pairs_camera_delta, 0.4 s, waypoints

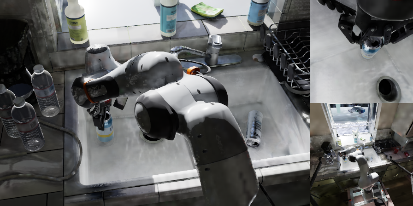R -194 73 1372, -4 72 69, 22 -67 71, 61. Camera 890, 0 -71 -71

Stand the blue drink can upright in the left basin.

position x=-14 y=+6 z=+23 rotation rx=+0.1 ry=-3.1 rz=+0.2 grip=-1
